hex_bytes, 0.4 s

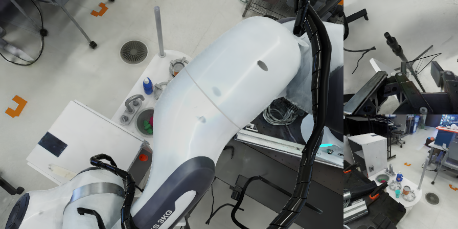R -63 611 -178, 50 79 -35, -75 19 -64, 40. Camera 1060, 0 96 28, 100 0 0

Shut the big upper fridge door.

7E284187D85B72E8648BB
